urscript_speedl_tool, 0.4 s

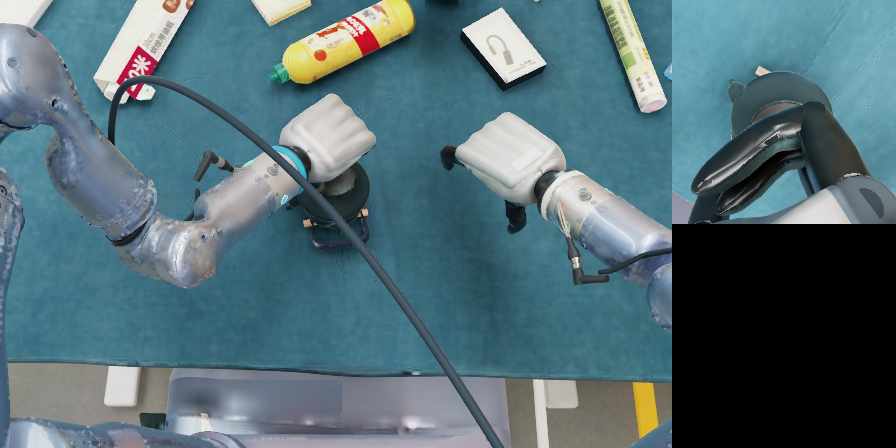R 179 731 356, -20 97 -17, -64 0 77, 96, tips -29 75 128, -37 159 129, -35 80 77, -48 80 63, -63 76 56. L -2 761 405, 6 100 -6, 77 -1 64, 34, tips 13 97 108, 33 127 132, 34 76 83, 44 79 65, 61 78 58. Camera 854, 0 92 40, 100 0 0

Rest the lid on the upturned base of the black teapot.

speedl(in_tool([0.000, 0.000, 0.000, 0.00, 0.00, 0.00]), a=5) # right
rq_move(5) # right
set_thumb([0.000, 0.000, 0.000]) # right
set_index([0.000, 0.000, 0.000]) # right
set_middle([0.000, 0.000, 0.000]) # right
set_ring([0.000, 0.000, 0.000]) # right
set_little([0.000, 0.000, 0.000]) # right
speedl(in_tool([-0.004, -0.006, -0.073, 0.00, 0.01, -0.01]), a=5) # left
rq_move(151) # left
set_thumb([0.001, -0.002, 0.003]) # left
set_index([0.000, 0.003, 0.001]) # left
set_middle([0.000, 0.000, 0.000]) # left
set_ring([0.000, 0.000, 0.000]) # left
set_little([0.000, 0.000, 0.000]) # left
